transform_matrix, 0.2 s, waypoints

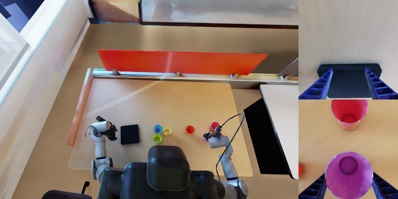R 327 -463 94, 35 -20 -91, -50 -86 0, 75. L 337 341 55, 2 -17 -98, 99 15 0, 64. Camera 48 41 1337, 45 2 -89, 4 -100 0
right matrix: 0.788 -0.504 0.353 0.327 -0.461 -0.863 -0.204 -0.463 0.408 -0.002 -0.913 0.094; gripper: 0.075
left matrix: -0.148 0.989 0.022 0.337 0.974 0.149 -0.172 0.341 -0.174 -0.004 -0.985 0.055; gripper: 0.064

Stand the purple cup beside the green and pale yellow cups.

right matrix: 0.872 -0.298 0.390 0.322 -0.272 -0.955 -0.120 -0.400 0.408 -0.002 -0.913 0.105; gripper: 0.035
left matrix: -0.149 0.989 0.022 0.337 0.974 0.150 -0.171 0.341 -0.173 -0.004 -0.985 0.055
